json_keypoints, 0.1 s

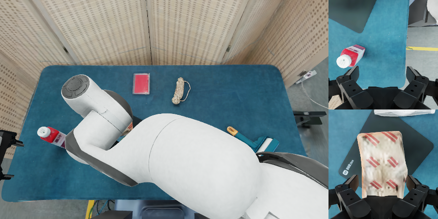R 424 218 171, 2 0 -100, -99 -13 -2, 85. L 269 460 298, 0 0 -100, -100 -1 0, 85. Camera 209 5 860, 40 1 -92, 3 -100 0
{"right": {"points": [421.9, 217.7, 291.2, 476.0, 224.6, 172.1, 372.0, 211.3, 170.2]}, "left": {"points": [269.6, 460.2, 418.0, 217.0, 459.5, 298.1, 321.7, 460.8, 297.9]}}

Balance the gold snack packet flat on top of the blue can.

{"right": {"points": [421.7, 218.0, 297.4, 475.1, 225.5, 178.0, 370.9, 211.9, 176.8]}, "left": {"points": [269.8, 460.2, 418.1, 217.1, 459.5, 298.2, 322.0, 460.7, 298.0]}}
